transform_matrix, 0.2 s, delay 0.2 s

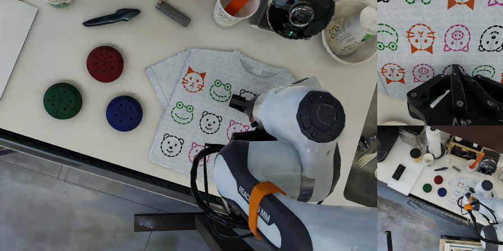R 483 43 201, 8 -3 -100, 32 95 0, 2. Camera 439 300 1010, 1 -15 -99, 1 -99 15
matrix: -0.944 0.322 0.075 0.483 0.321 0.947 -0.026 0.043 -0.080 -0.001 -0.997 0.201; gripper: 0.002

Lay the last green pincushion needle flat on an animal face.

matrix: -0.944 0.320 0.077 0.492 0.319 0.947 -0.024 0.041 -0.080 0.002 -0.997 0.198; gripper: 0.000
